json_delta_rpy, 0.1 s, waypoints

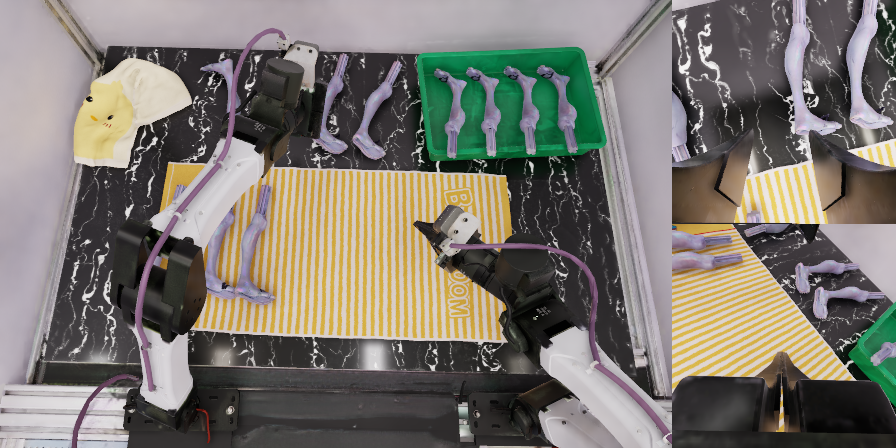R 302 -104 166, 64 72 -25, 77 -60 23, 0. L 540 107 121, 75 -21 -63, -25 -97 2, 57. Camera 63 40 911, 31 0 -95, 1 -100 1

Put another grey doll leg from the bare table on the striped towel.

{"right": {"position": {"x": -0.4, "y": -0.2, "z": -1.0}, "rotation": {"roll": -0.1, "pitch": 0.2, "yaw": 0.0}}, "left": {"position": {"x": 24.1, "y": -12.5, "z": 5.3}, "rotation": {"roll": 1.0, "pitch": 2.5, "yaw": -0.2}, "grip": 0.67}}
